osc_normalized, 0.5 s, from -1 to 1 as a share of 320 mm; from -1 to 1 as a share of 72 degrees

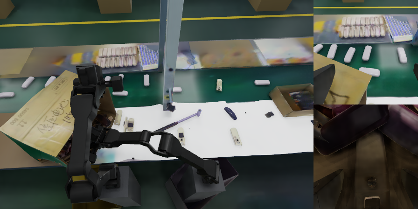R 178 369 28, 15 68 -72, 98 -21 0, 63. L 353 234 336, 86 1 -51, 1 -100 -1, 86. Camera -154 27 894, 55 -3 -84, -5 -100 0

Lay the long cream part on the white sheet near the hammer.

[0.000, 0.000, 0.000, 0.000, 0.000, 0.000, 0.23, 0.000, 0.000, 0.000, 0.000, 0.000, 0.000, -1.00]
